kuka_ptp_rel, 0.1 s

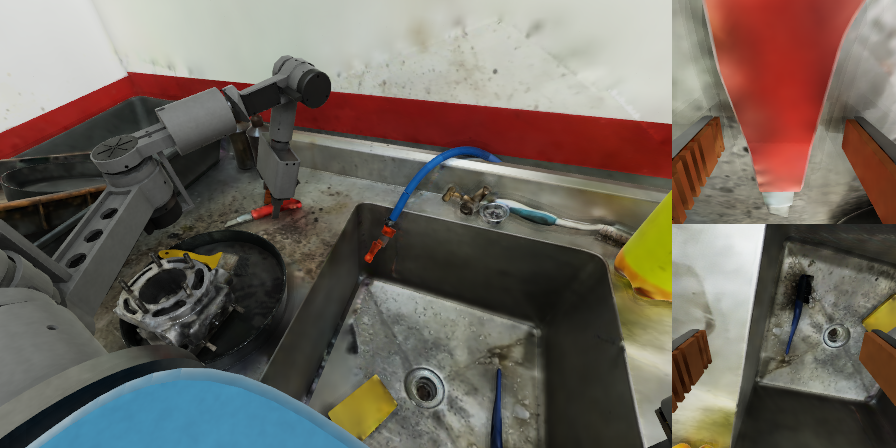R joints 36 71 -95 -60 -97 53, 311 -178 433, 0 0 -100, -43 90 0, 68. L joints -10 56 -51 -88 112 11, 445 507 308, -27 14 -95, -47 -88 0, 52. Base. Head 36 46. Camera 94 36 788, 56 45 -70, 58 -81 -6

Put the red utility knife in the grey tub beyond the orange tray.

R: GRIP(68.0)
L: PTP_REL {A1 0.06, A2 -0.19, A3 -0.32, A4 0.00, A5 -0.05, A6 -0.10}
L: GRIP(51.8)
